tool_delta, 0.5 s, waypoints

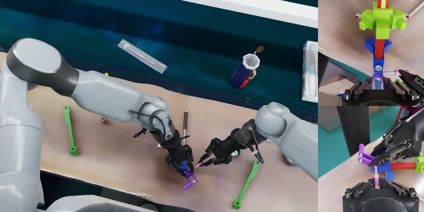R 145 984 87, -60 72 -36, -53 -1 85, 11. L 105 978 49, 40 71 -58, 83 -1 56, 24. Camera 1060, 0 96 29, 100 0 0

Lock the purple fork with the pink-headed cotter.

R511502514500501500489 L500500500500500500489
